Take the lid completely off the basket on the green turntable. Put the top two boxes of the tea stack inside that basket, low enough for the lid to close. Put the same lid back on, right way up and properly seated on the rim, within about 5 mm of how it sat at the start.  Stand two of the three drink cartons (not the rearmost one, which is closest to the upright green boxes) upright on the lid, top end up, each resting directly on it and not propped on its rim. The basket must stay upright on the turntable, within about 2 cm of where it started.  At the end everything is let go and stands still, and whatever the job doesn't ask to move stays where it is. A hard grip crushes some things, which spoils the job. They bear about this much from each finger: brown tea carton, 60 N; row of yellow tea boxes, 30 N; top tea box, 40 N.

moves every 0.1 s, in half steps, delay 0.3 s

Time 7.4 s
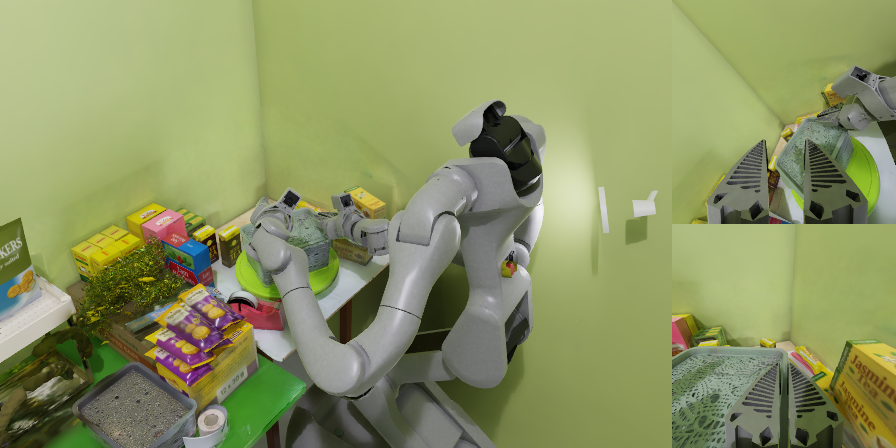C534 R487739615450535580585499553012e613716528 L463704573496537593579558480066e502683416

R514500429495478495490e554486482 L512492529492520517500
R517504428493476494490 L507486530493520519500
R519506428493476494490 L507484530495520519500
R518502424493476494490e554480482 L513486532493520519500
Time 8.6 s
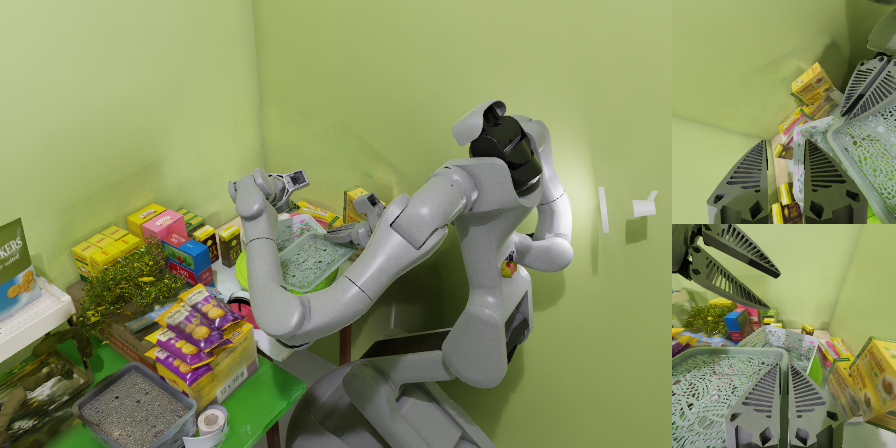C534 R496734577427549547554499584012e637709525 L473706590518556581539572442066e477673439

R511490435496478493490 L532496538492528525500
R505492460497488495490 L541496543492530527500
R499494487 L549498544492532525500
R497496497 L554502543491532522500e472448584
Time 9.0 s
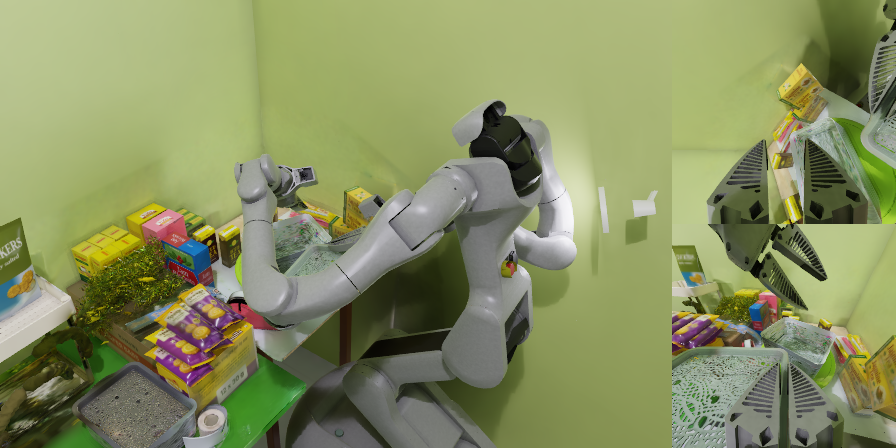C534 R500733564424555534540499592012e639709526 L480709596524564573519571432066e471669450

L555504544490532524500e476438585
L547494546494530525500
L555500544492532525500
L562508541490532524500e500442597
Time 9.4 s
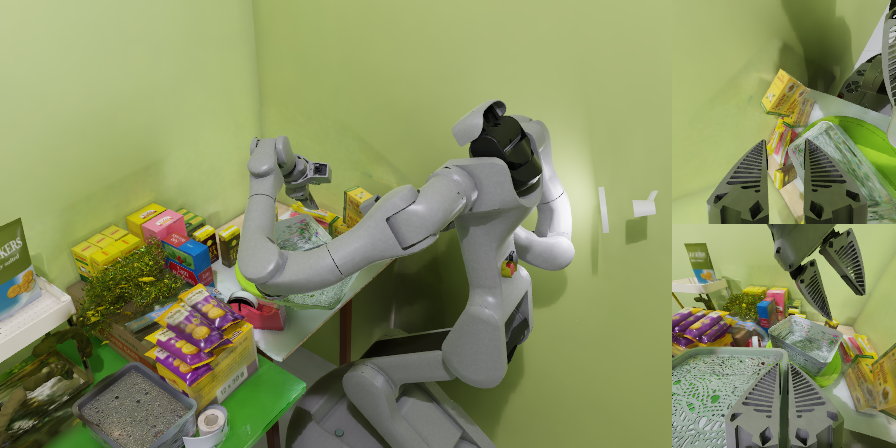C534 R500732561423556531537500593012e639709526 L490714602527575561492565424066e466663467

L562508543490532524500e506430598
L553500545492532525500
L558504542492532525500
L564512542491532522500
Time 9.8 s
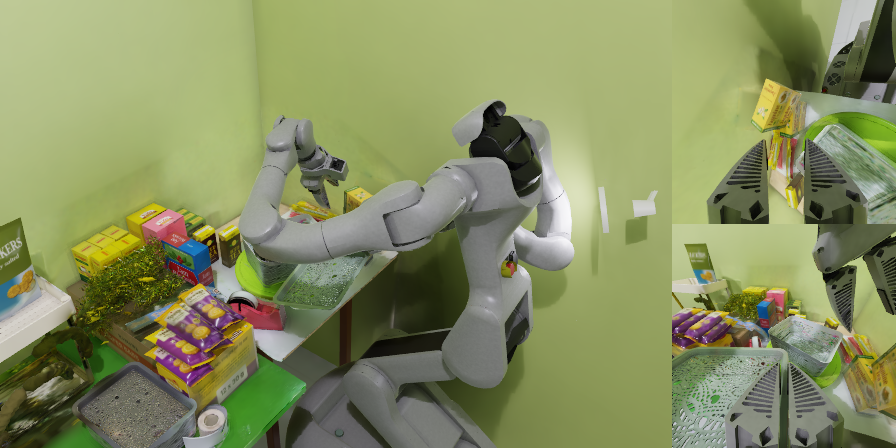C534 R500732561423556531537500593012e638709526 L501718609526584548466554424066e465654485

L561512539491532521500e547428597
L543504527495522513500e536428564
L530488528497516512500
L534500522495516513500
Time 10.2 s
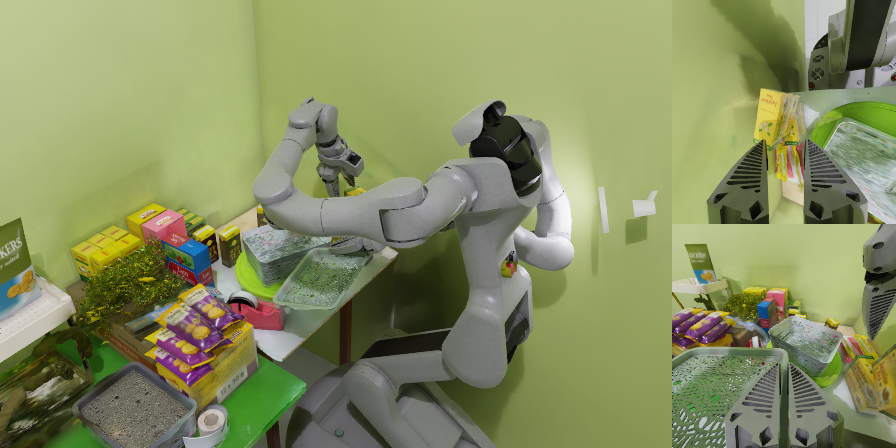C534 R500732560423556531537500593012e638709526 L511723616520591536442541430066e471645504

L539506517495518511500
L531504516496514509500e542450541
L521502509497510505500e534446529
L515488514501508504500
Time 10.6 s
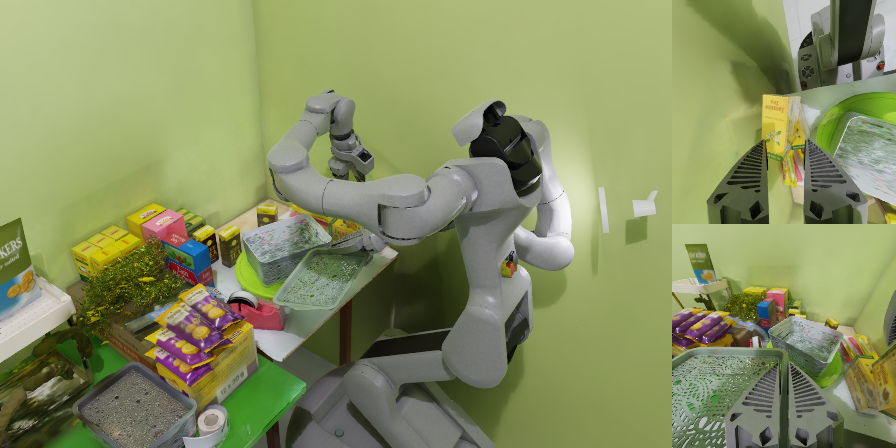C534 R500732560423556531537500593012e638709526 L517724621516594530431532436066e478635516

L516496510499508504500
L519502507497508503500e532468522
L518502504497506503500e534462520
L516492512501506504500
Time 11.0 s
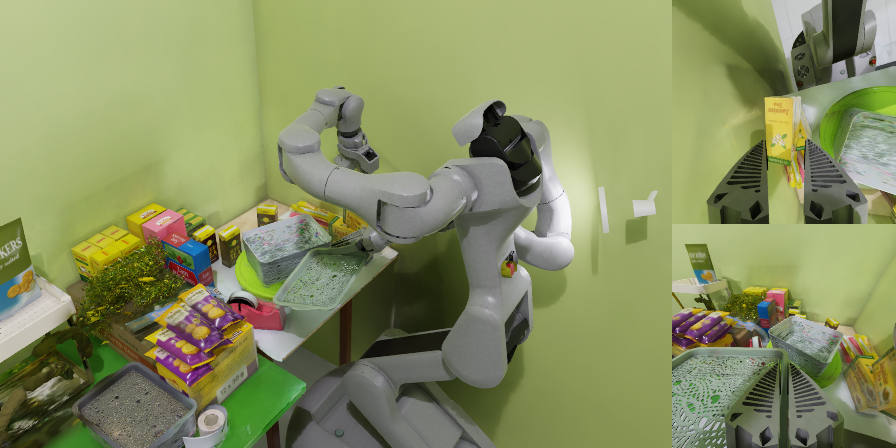C534 R500732560423556531537500593012e638709526 L520725623513595527426528439066e485628522

L517496508500506502500
L518502504498508501500
L514502501498506501500e528474513
L511502498e519474507
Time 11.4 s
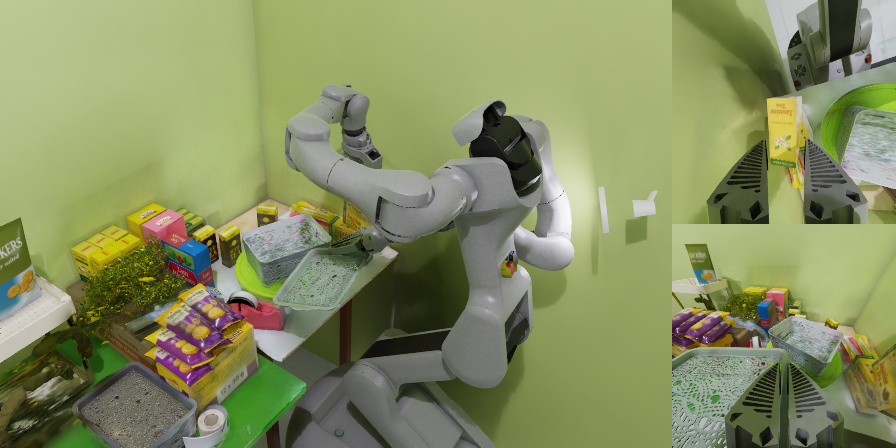C534 R500732560423556531537500593012e638709526 L522725624511596526423525441066e490623525

L507490506
L508496502
L511498498
L511500498
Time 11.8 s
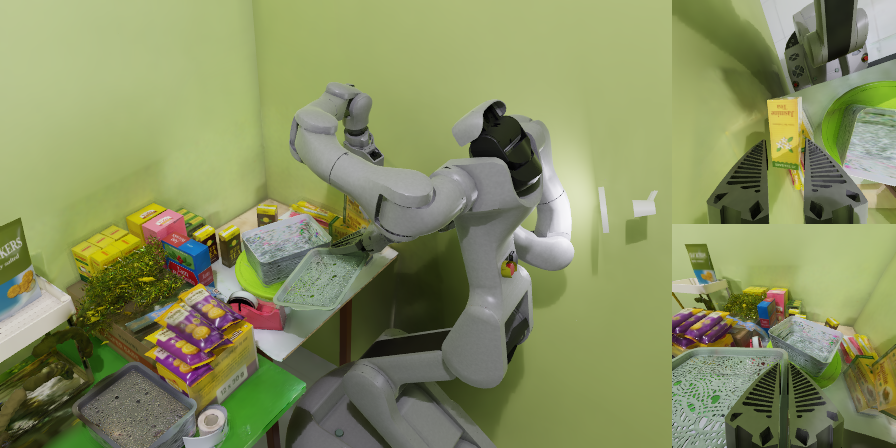C534 R500732560423556531537500593012e638709526 L523726624510596524421523443066e494620527

L506500499
L504500499
hold
hold
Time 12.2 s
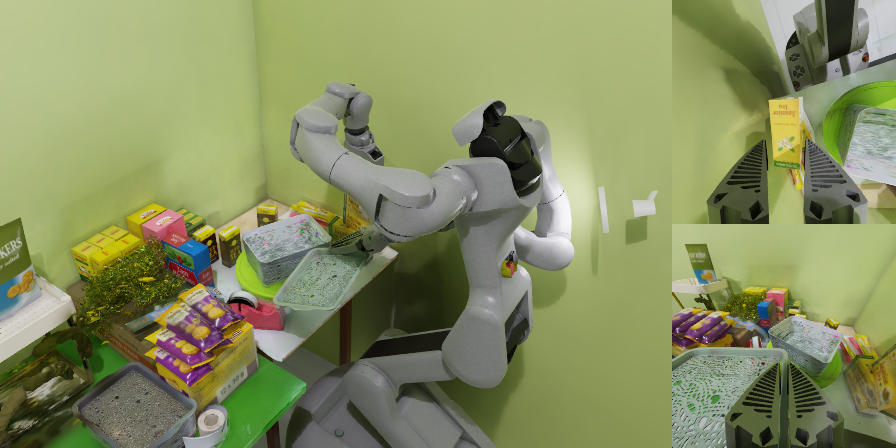C534 R500732560423556531537500593012e638709526 L523726625511596524421523443066e494620527

L502514500
L501528502
L498530501
L498526501
L496524501
